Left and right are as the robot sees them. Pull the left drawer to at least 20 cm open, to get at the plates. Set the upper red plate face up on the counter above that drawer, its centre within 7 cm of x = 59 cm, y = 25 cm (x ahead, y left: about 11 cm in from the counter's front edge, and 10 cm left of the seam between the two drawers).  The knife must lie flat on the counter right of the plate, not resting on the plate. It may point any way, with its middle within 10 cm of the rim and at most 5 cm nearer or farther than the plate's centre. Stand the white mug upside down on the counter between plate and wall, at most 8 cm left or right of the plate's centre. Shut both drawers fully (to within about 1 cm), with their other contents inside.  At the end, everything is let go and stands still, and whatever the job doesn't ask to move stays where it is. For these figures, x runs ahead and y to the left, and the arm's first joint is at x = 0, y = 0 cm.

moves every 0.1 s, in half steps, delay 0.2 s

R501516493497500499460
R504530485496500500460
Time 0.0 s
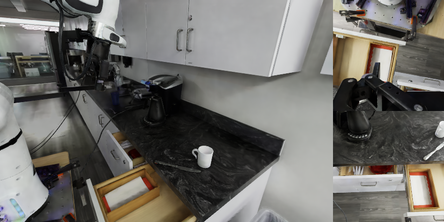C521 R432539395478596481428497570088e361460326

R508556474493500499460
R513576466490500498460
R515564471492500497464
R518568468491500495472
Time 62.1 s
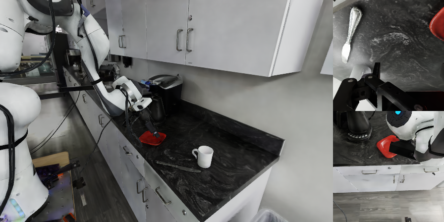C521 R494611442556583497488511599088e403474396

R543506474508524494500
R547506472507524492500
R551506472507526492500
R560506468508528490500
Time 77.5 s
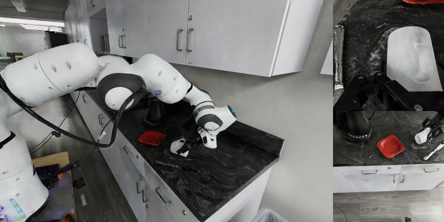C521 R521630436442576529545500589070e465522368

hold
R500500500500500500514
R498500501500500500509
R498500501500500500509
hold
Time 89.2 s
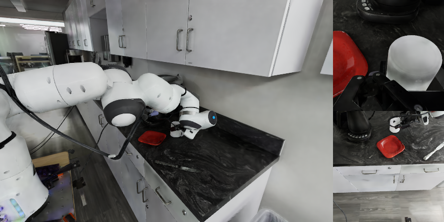C521 R517625490454554571584500554077e463535376

R496496502
R496496502
R499496503
hold
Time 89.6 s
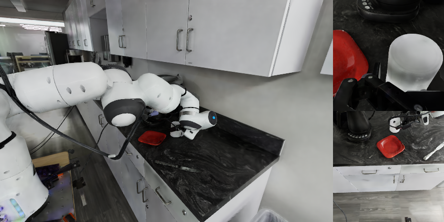C521 R517625489454554570584500555088e463535376

hold
hold
hold
hold
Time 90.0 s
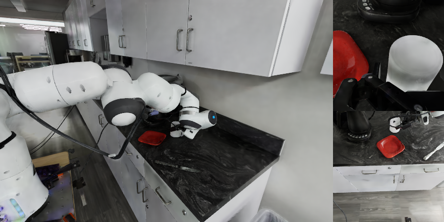C521 R516625489454554570584500555088e463535376

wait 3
R506490493
R509478485
R520456467
R527436453
R524432443499496498500
R515434436497494497500
R495452430491488491500
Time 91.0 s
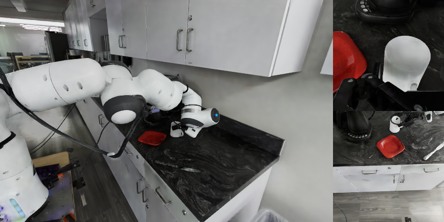C521 R521619486456554572585499553088e464531373

R478470422487484482500
R468484409480480472500
R465496395476478462500
R470500410479480468500
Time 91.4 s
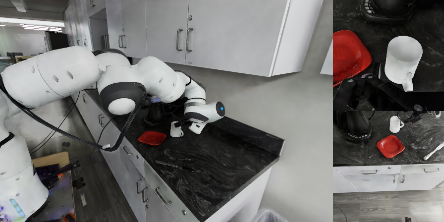C521 R524612479457556571584497554088e465523368

R468502405476478467500
R470506400475476463500
R475506417479478468500
R476506412478476466460
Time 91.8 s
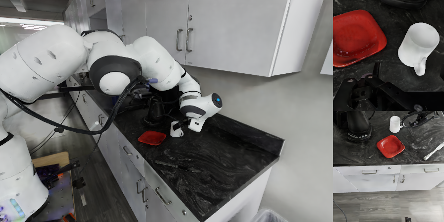C521 R520611466462570561578490561088e462507363

R477506405475474465460
R481506421480478470460
R480506417478476471465
R480506412477472469473
